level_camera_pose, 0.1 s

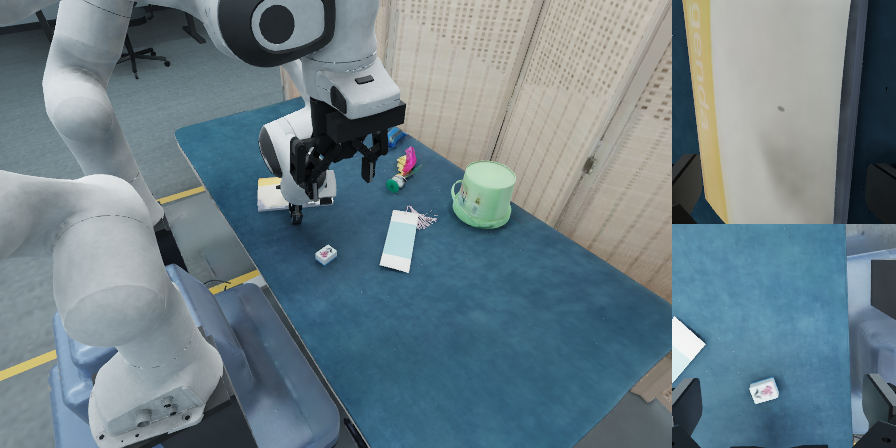R 5 353 465, 1 100 3, -88 2 -47, 85. L -128 662 828, -23 71 67, 9 70 -71, 85. Camera 692, -1 68 73, 100 1 0
R501588366501600503412502453085 L468665457477571567509570429085

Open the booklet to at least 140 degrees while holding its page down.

L467665461477571567509570429085
